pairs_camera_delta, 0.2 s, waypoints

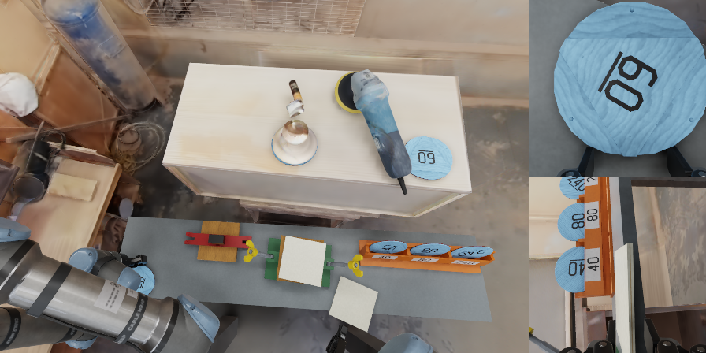R 273 535 966, 49 -78 39, -2 44 90, 28. L -497 344 1064, 4 35 94, -95 31 -8, 66. Camera 1770, -3 -35 -94

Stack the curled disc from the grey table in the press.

R: position x=+0 y=+0 z=+0 | L: position x=+0 y=+20 z=-8 rotation rx=-0.5 ry=+0.1 rz=+0.1 grip=+1
